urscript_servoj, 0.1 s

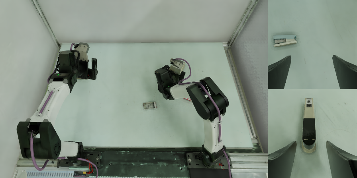R joints 30 117 60 20 56 29, 455 -187 61, 81 -48 -33, -49 -87 5, 63. L joints -2 78 61 -19 9 8, 390 276 211, 80 -18 -56, -23 -97 -1, 85. Camera -180 13 973, 51 3 -86, 2 -100 -3
servoj([0.5295, 2.0436, 1.0432, 0.3555, 0.9743, 0.5044]) # right
rq_move(68) # right
servoj([-0.0326, 1.3539, 1.0673, -0.3310, 0.1578, 0.1345]) # left
rq_move(0) # left

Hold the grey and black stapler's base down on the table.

servoj([0.5144, 2.1030, 1.0222, 0.4885, 0.9446, 0.4852]) # right
rq_move(81) # right
